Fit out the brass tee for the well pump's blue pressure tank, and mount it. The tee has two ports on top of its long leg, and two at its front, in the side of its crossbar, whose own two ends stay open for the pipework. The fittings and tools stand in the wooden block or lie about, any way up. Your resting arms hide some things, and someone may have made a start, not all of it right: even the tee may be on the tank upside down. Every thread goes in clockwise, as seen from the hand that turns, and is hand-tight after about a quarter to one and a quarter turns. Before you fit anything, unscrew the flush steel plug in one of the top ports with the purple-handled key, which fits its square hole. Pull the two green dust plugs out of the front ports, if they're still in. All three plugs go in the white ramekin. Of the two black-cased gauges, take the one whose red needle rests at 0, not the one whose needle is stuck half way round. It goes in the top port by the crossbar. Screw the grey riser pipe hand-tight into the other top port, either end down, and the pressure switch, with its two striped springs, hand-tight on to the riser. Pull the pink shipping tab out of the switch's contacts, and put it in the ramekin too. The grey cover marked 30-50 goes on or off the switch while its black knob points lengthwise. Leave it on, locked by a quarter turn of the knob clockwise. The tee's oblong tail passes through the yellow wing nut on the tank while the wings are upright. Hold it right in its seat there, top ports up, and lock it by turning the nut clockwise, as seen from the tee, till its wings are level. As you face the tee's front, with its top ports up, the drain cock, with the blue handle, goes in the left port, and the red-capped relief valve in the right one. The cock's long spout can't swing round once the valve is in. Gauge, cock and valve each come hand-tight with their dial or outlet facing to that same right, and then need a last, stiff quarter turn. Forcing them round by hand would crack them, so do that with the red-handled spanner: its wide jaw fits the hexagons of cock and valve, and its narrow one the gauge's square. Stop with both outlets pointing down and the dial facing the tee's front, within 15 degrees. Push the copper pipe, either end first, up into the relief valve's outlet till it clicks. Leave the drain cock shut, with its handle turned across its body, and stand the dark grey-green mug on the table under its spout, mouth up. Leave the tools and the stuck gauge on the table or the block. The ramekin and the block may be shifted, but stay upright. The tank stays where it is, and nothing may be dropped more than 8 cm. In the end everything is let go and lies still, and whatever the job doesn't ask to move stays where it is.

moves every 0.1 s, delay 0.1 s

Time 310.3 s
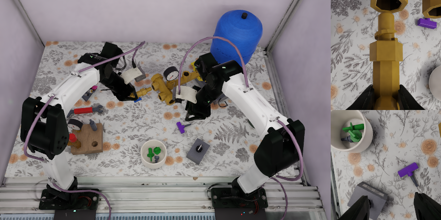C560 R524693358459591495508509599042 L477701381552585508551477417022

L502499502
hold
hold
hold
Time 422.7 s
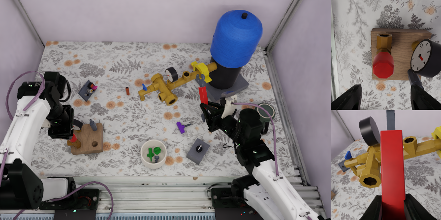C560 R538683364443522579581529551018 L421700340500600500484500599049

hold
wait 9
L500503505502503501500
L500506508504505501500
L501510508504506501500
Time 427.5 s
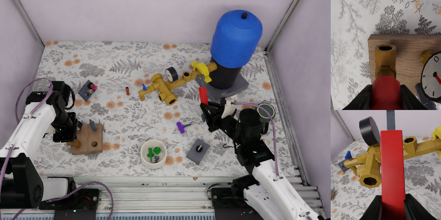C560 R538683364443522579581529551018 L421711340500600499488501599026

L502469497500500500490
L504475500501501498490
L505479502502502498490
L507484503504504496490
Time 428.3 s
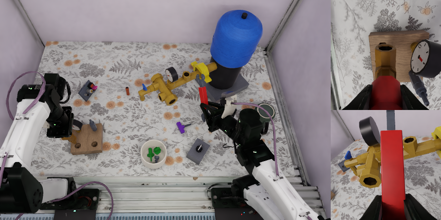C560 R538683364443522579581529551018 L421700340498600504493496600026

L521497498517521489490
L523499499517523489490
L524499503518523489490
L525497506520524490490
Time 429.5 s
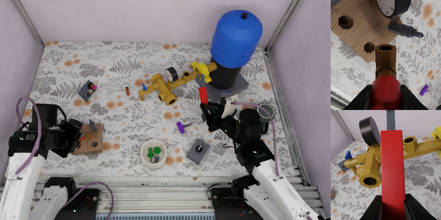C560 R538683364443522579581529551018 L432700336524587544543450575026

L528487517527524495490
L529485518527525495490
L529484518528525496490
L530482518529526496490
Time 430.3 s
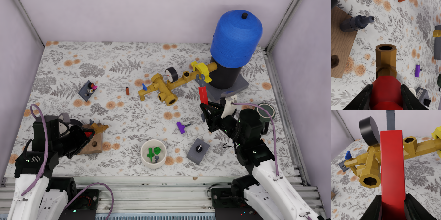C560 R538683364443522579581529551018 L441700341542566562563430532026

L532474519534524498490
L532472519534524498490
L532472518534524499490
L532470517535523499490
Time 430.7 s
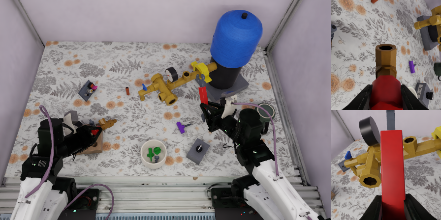C560 R538683364443522579581529551018 L447700345551553567568427505026

L532470516536523499490
L532470516536523500490
L532470515536522500490
L532469515537522500490
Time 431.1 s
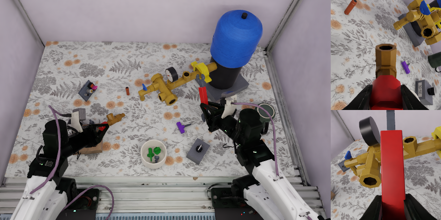C560 R538683364443522579581529551018 L452700349560540569569431479026

L532469513538522500490
L531466512539521500490
L531464511541521500490
L532462510542521500490
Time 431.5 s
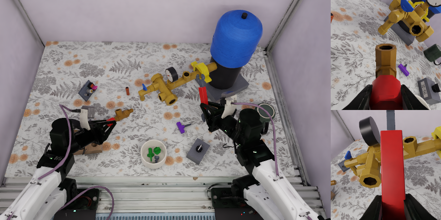C560 R538683364443522579581529551018 L458700354569529567567440456026

L531462509543520500490
L531466509541519500490
L529469507538518500490
L523468503533515499490
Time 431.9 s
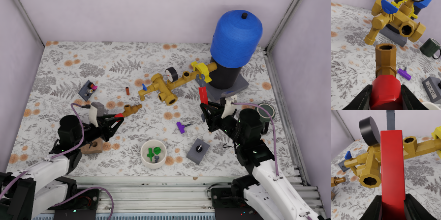C560 R538683364443522579581529551018 L465702359576519562563454437026

L521469501529513499490
L519468501526512498490
L519473501522512498490
L518477502519511498490
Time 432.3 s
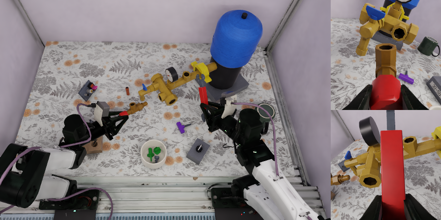C560 R538683364443522579581529551018 L469702362579512559560465428026

L516474502518510497490
L516473501517509497490
L516474501515509497490
L517476501514509497490
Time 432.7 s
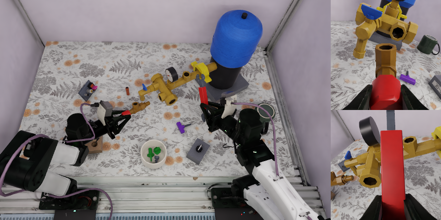C560 R538683364443522579581529551018 L471702363581510558558469424026

L516479502513509498490
L514480500512508498490
L511479499512507497490
L510478498512507497490
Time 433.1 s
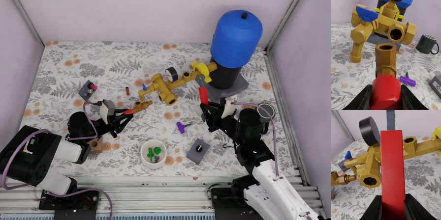C560 R538683364443522579581529551018 L473702364582510556556471423026

L509479498511507497490
L509479498511506497490
L509479498511506497490
L508481498510506497490
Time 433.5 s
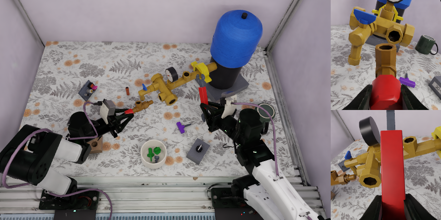C560 R538683364443522579581529551018 L474701364583508556555473421026

L506485497507505498490
L503490497505503499490
L501495498
L500497499
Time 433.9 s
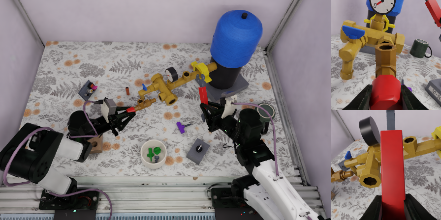C560 R538683364443522579581529551018 L475697364586503552551477417026

hold
hold
hold
hold
hold
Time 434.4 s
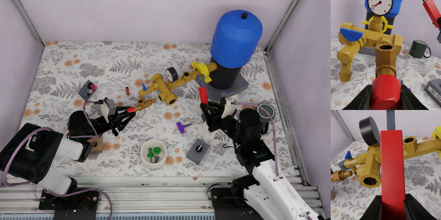C560 R538683364443522579581529551018 L476697364586502551550478416026

L499502501
L499503501
L499503501
L499504501
L499501502500500498490
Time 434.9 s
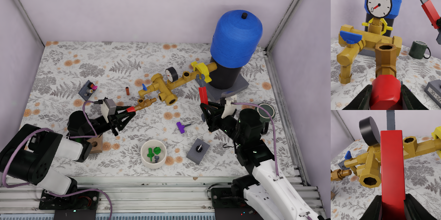C560 R538683364443522579581529551018 L476696363586501551550479416026

L500497502501500497490
L500501503500500496490
L500505504499500496490
L501509505497500497490
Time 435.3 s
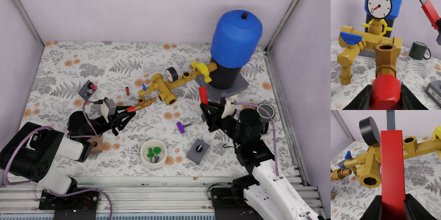C560 R538683364443522579581529551018 L476696364586500551550479416026

L502510505496500497490
L502506504497500497490
L504503505498500497490
L506501505
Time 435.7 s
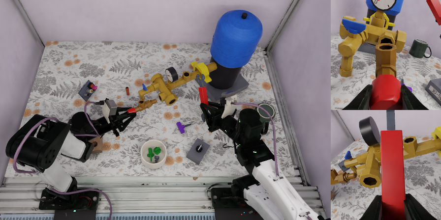C560 R538683364443522579581529551018 L476700365586502551550475417026

L506498505
L505498505
L505498505
L504499505500500499490
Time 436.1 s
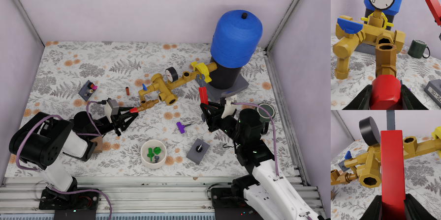C560 R538683364443522579581529551018 L478700365587501550549475416026

L503500504
L501501504
L501503503
L501503503
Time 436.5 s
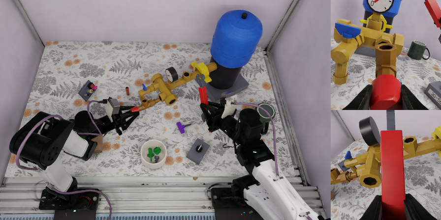C560 R538683364443522579581529551018 L479699365587500550548476416026

L501503503
L500502503
hold
hold
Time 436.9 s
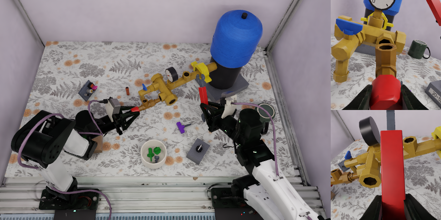C560 R538683364443522579581529551018 L479700366587501550548475416026

hold
hold
hold
hold
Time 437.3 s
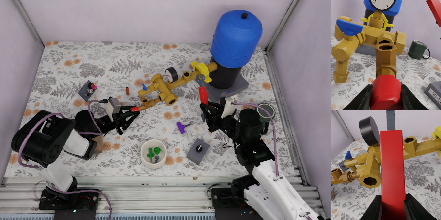C560 R538683364443522579581529551018 L479700366587500550548474416026

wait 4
L499499501500499499490
L500499502
L501499502
L503499502
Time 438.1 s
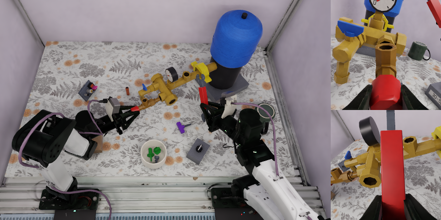C560 R538683364443522579581529551018 L479700367586500550549474417026

L504498502
L505499501
L505499500
L504501499
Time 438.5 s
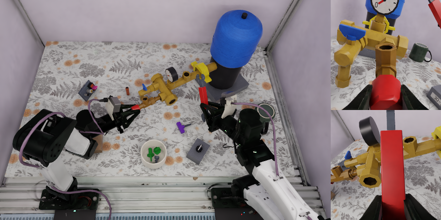C560 R538683364443522579581529551018 L480699368586499551549475417026

L503501499
L502501499
L502501499
L502501499
L502501499
L501502499
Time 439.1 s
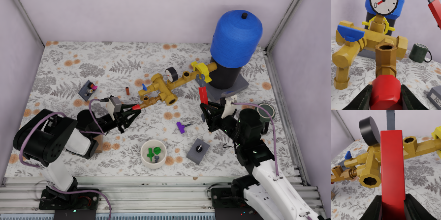C560 R538683364443522579581529551018 L480699368586499551549475417026

hold
hold
hold
hold
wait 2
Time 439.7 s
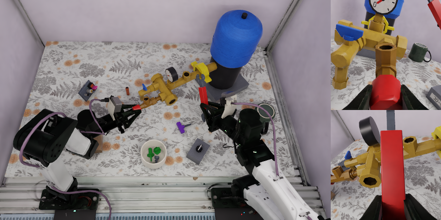C560 R538683364443522579581529551018 L480699367586499551549474417026

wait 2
L500498500501500500490
L501497500502499499490
L502499500
L503501499
L503501499
L502499499501500499490
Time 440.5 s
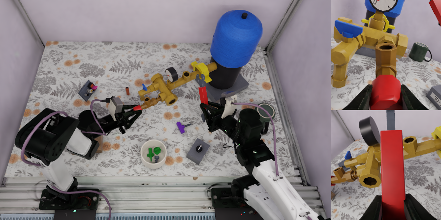C560 R538683364443522579581529551018 L481700367586499551549474417026

L502498499
L502498500
L502498500
L502498500
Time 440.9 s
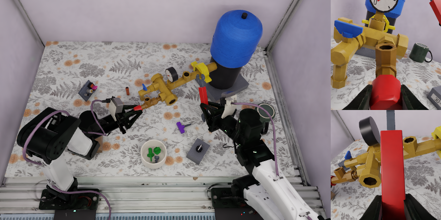C560 R538683364443522579581529551018 L481700368586499552550474417026

L502498499
L501498499
L501498499
L501498500
L501498500
hold
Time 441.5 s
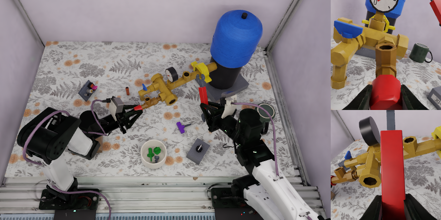C560 R538683364443522579581529551018 L482700368586499552550474417026

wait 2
L501500501501500500490
L503500503501499501490
L505500504
L507501505
L505502504
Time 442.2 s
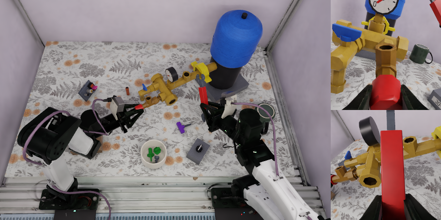C560 R538683364443522579581529551018 L483700368586498552550474417026

L506503504501499501490
L507502505
L507502504502500501490
L506501504
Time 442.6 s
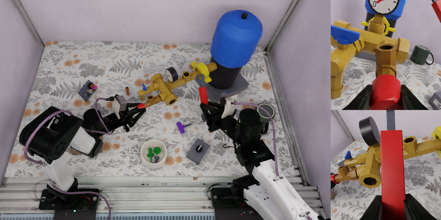C560 R538683364443522579581529551018 L485700370585498552550474417026

L506501503503500501490
L506501503503500501490
L505501502503500501490
L505501502503501502490
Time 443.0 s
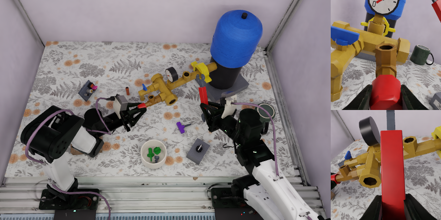C560 R538683364443522579581529551018 L485700370585498552550474417026

L505501502
L506501502
L506501502
L505501502
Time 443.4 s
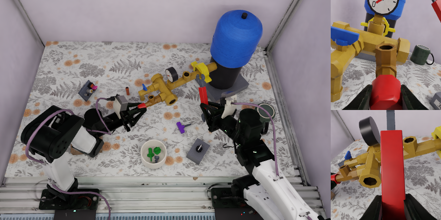C560 R538683364443522579581529551018 L485700370585498552550475417026

L505501502
L505501502
L505501502
L505501503
L505501503
L505501503
L505501503
L505501503
L505501503519499511490
L505501504536499521490
L505500504551498529490
L505500504558498534490
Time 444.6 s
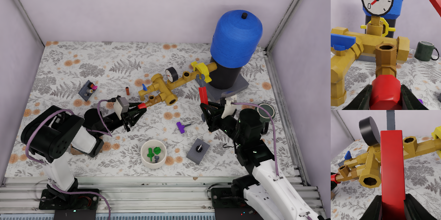C560 R538683364443522579581529550018 L485699370585498552552493415026

L505500504562498536490
L505500504565497538490
L505499504566497538490
L504499504566497539490
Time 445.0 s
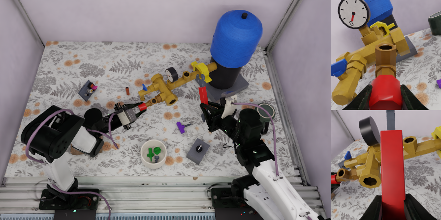C560 R538683364443522579581529550018 L485699370585498552545553428026

L504499504566498539490
L504498504566498539490
L504498503557498533490
L504498504547498527490
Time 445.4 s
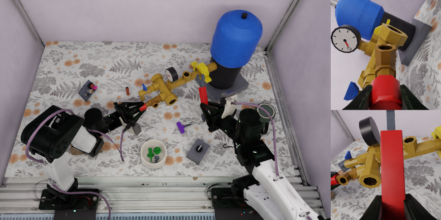C560 R538683364443522579581529550018 L486699369585498552519594473026

L504498504534499520490
L505498503526499515490
L505498503517500510490
L505498503511500506490
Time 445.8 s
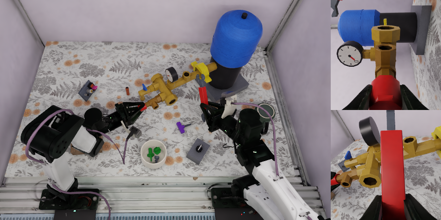C560 R538683364443522579581529550018 L486699369586498552500600504026

L505498503506500504490
L505498503504500503490
L505498503503500502490
L505498503503501502490
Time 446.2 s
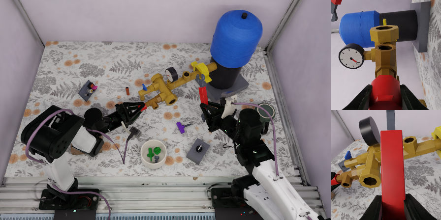C560 R538683364443522579581529550018 L486699369586497552497599510026

L505498503
L505498503
L505498503
L505498503
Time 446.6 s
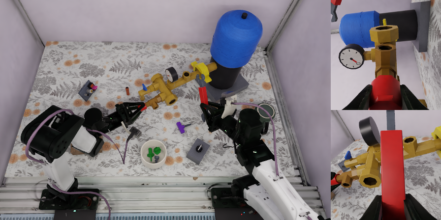C560 R538683364443522579581529550018 L486699369586497552497599510026

L505498504
L505498504
L505498503
L501499503501500501490
L498500502500499500490
L498500502
L499500502
L499500502
L499500502
L499500502
L499500502
L499500502500500500523
L499500502500500500523
L499500502500499500522
L498502501
L498503500
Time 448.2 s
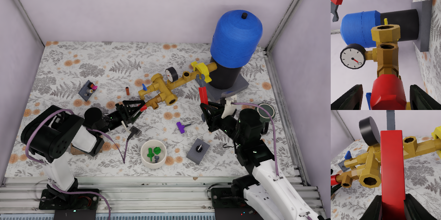C560 R538683364443522579581529550018 L486698370586497552497599511047

L498502500
L498502500
L494502497499502500500
L490502495499504500500
L483504495496503500500
L475507497493502500500
L475510496487500499500
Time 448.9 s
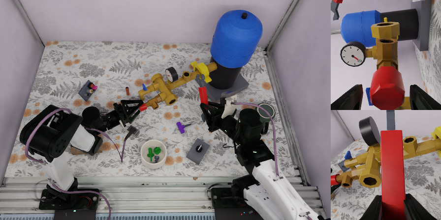C560 R538683364443522579581529550018 L483699370586497551497599510047

L477510496483500497500
L483509495478500495500
L487510495474500494500
L491512495471499493488
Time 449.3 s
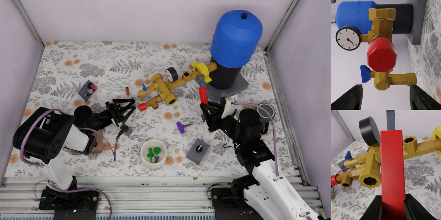C560 R538683364443522579581529550018 L476700371584501554500600499047

L493513494469499492488
L493514495468498492492
L493515497467498492500
L493513498467497492500
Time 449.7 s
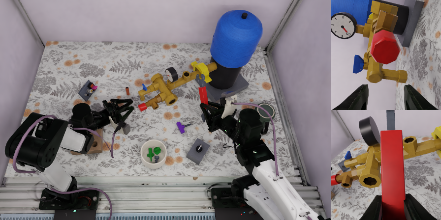C560 R538683364443522579581529550018 L474701372583507555507597476036

L493512499468496491500
L494509501468496491500
L494507503469495491500
L494505505470494491500
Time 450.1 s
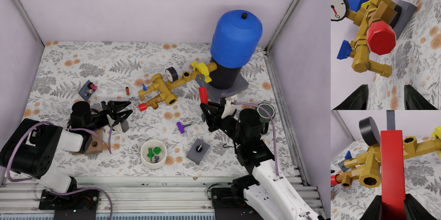C560 R538683364443522579581529550018 L473704371582516555516586451036

L493505504470494491500
L493506504470493491500
L492506504470492491500
L493505504470492491500
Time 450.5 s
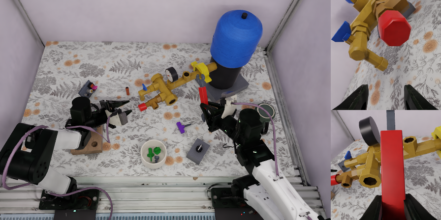C560 R538683364443522579581529550018 L471705373581523554525569433036

L493505504471491491500
L493504505471491491500
L493504505471490491500
L492503505472490492500
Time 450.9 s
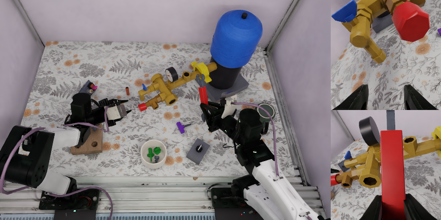C560 R538683364443522579581529550018 L470706374579530553536548420036

L492503506472489492500
L492503505472489492500
L493503505472489492500
L493503505472488492500
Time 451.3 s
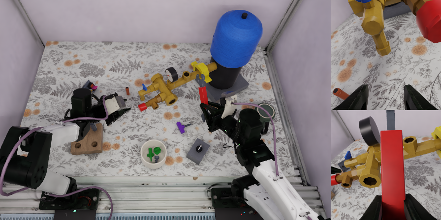C560 R538683364443522579581529550018 L469708376577537552546525415036

L493503505472488492500
L492504504472487492500
L492504504472487492500
L492506504472487492500
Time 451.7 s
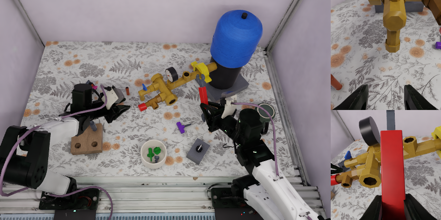C560 R538683364443522579581529550018 L468708378575544550555501417036

L492506505472487493500
L493508505472487493500
L493510505471486493500
L493511504471486493500
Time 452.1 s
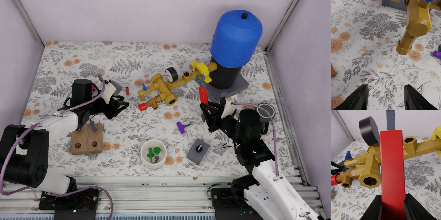C560 R538683364443522579581529550018 L466708380572549548564479426036

L493511504471486494500
L492509505471485494500
L493509505471485494500
L492510504471484494500
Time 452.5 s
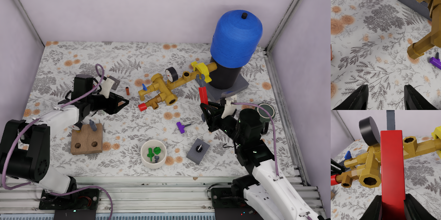C560 R538683364443522579581529550018 L465709382570556545570459441036

L493511503471484494500
L493511503472484495500
L493509504472484495500
L493509504472484495500
